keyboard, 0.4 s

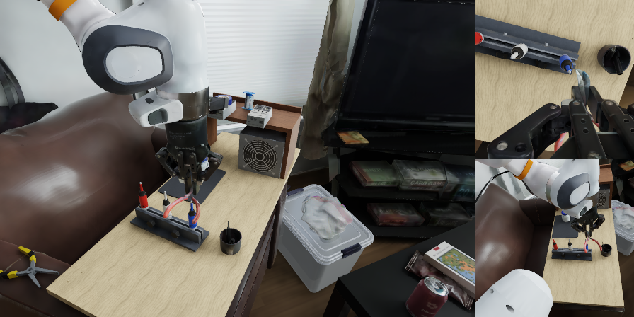R -81 348 449, 2 100 3, 98 -2 -19, 14. Camera 744, 2 52 85, 100 -4 0

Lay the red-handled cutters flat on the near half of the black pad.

> a20 w49 q11 x14
